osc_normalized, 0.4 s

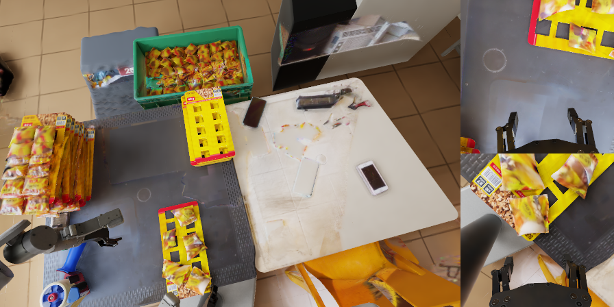R 187 -6 108, 18 13 -97, 93 -35 13, 72. L 356 336 143, 14 -21 -97, -83 -56 0, 72. Camera 431 -52 907, 30 5 -95, 14 -99 -1

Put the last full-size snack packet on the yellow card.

done
